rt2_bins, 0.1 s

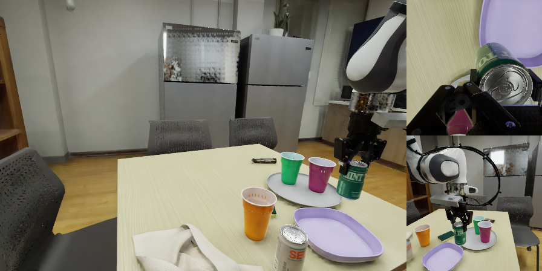R 397 -154 171, 0 2 -100, 25 97 2, 59. Camera 94 444 403, 88 -39 -26, -40 -92 3

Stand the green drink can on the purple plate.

0 127 135 119 128 128 128 168
